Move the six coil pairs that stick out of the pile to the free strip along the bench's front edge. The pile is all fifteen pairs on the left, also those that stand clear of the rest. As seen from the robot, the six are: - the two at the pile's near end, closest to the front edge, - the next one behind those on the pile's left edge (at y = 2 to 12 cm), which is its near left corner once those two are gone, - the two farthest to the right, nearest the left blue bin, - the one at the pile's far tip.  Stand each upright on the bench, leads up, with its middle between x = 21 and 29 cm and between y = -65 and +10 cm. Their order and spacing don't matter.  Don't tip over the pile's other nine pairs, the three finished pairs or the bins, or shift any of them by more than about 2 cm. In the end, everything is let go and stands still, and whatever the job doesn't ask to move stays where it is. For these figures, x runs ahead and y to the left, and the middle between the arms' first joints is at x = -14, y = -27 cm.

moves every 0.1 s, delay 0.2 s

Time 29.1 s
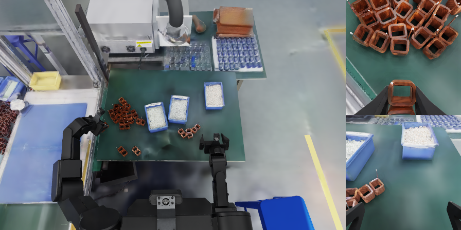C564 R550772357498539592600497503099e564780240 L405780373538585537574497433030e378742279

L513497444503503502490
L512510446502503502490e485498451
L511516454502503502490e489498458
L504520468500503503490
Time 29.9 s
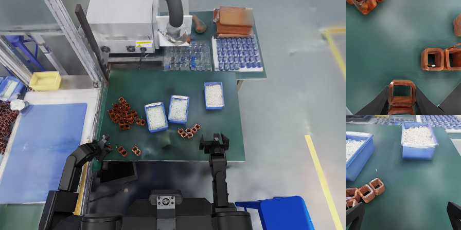C564 R550772357498539592600497503099e564780240 L413788343537585538571500430030e372747251

L499508497
L498505497
L498504497
L498503497
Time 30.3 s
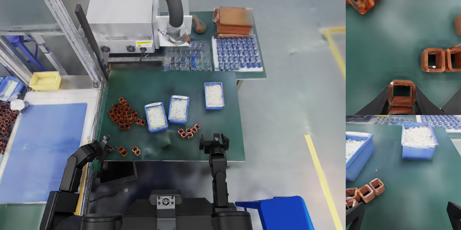C564 R550772357498539592600497503099e564780240 L414789343538584538571501429030e373747251

L498503497
L498503497
L498503497
L498502498
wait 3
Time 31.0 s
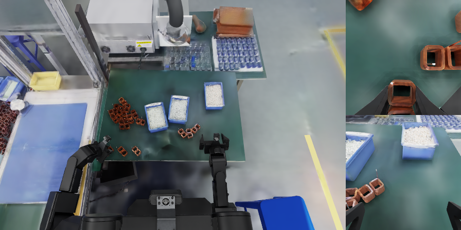C564 R550772357498539592600497503099e564780240 L414790342538585538571500430030e373747250

hold
L500500500500500501521
L500500500500500501521
L501499500500500500516
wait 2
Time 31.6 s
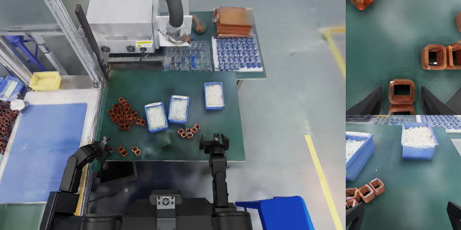C564 R550772357498539592600497503099e564780240 L413790342537585538571500430048e373748250

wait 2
L501497500
L501495500
L502485500
L503475501
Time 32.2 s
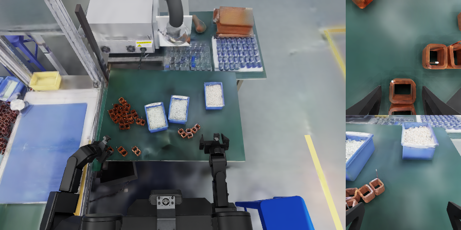C564 R550772357498539592600497503099e564780240 L413790342537585538572500430049e373747250

L504464510
L502458518502499502500
L502460539502494502490
L505469550501490502490
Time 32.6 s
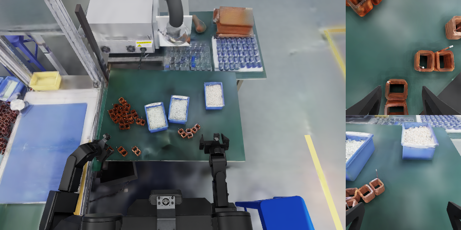C564 R550772357498539592600497503099e564780240 L415783343537585536573497432049e373747253

L509481558499487501475e514496554
L512492558497485500481e518495555
L506498557495484502491
L509498558495483500500
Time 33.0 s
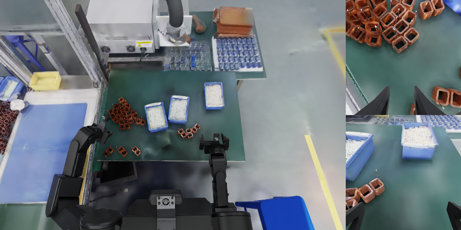C564 R550772357498539592600497503099e564780240 L415771362528586542583500445024e376745270

L511500558495482500500
L510501556495482500500e529484553
L508504553495484500500e528477551
L504505552495485502500
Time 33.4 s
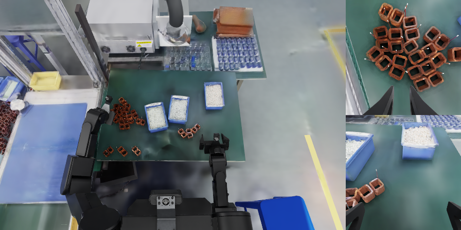C564 R550772357498539592600497503099e564780240 L417769385515589543595499469019e387743290

L505510547495486501500
L508513543495488501500
L503518535495490501500
L501520530495491501500
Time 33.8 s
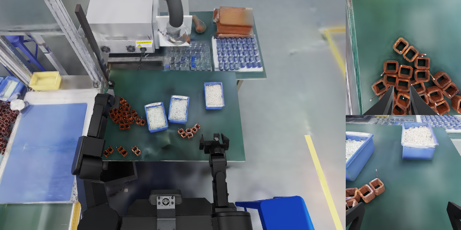C564 R550772357498539592600497503099e564780240 L419769406505590543599499489019e399735308

L497524518495493501500
L499527509495495501500
L497523502496497501500
L498517498496499501500
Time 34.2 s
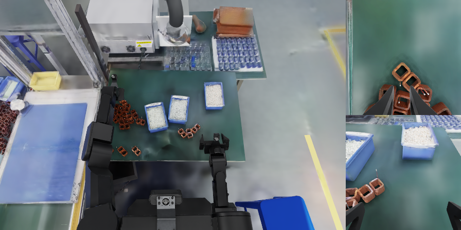C564 R550772357498539592600497503099e564780240 L421775417501591541600499499019e410727320

L499505500
L501498502
L502496502
L502497502
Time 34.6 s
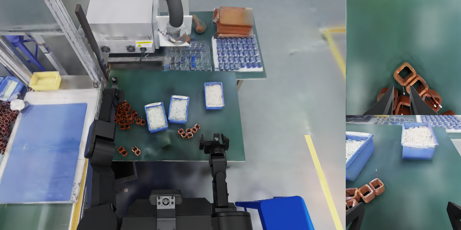C564 R550772357498539592600497503099e564780240 L419782417500593537600500502019e413725321

L502497502
L502497502
L502497502
L502499501
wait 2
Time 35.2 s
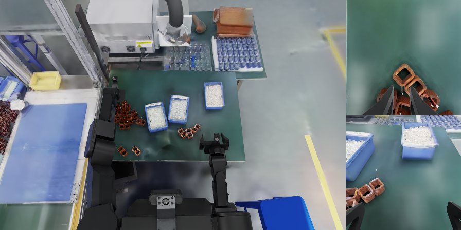C564 R550772357498539592600497503099e564780240 L420781418499593538600500501019e413724322

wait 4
L500501501
L500502501
L500502501
L501504501
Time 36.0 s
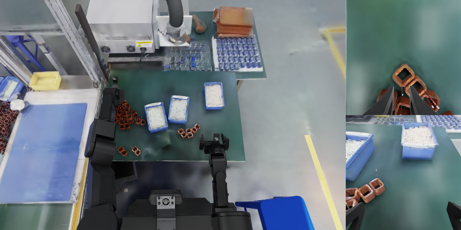C564 R550772357498539592600497503099e564780240 L420781418499593537600500501019e413724322

L500506500
L500506500
L500504500
L501501501
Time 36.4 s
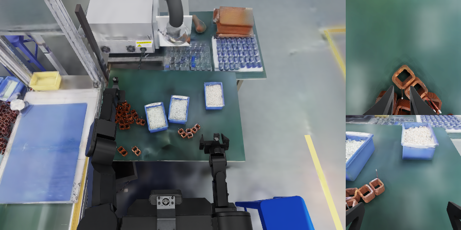C564 R550772357498539592600497503099e564780240 L420783418499593538600500501019e414723323

L501499502
L501498501
hold
hold
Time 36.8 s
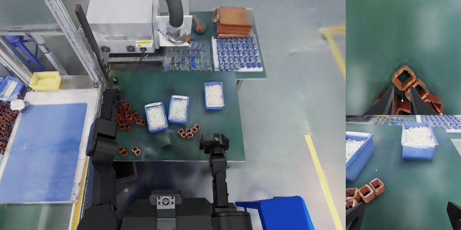C564 R550772357498539592600497503099e564780240 L420784418499593537600500501019e415723323

hold
L500501500500499500481
L500501500500499499481
L501500500500500499493
hold
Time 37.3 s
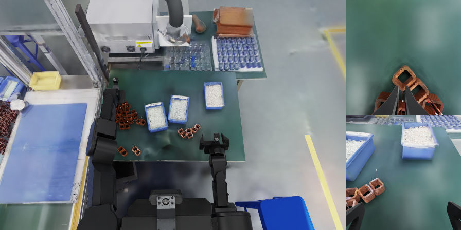C564 R550772357498539592600497503099e564780240 L420784418499593537600501502004e415723323

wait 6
L500499500
L500497500
L500494500
L499489502
L499483504
L498482503
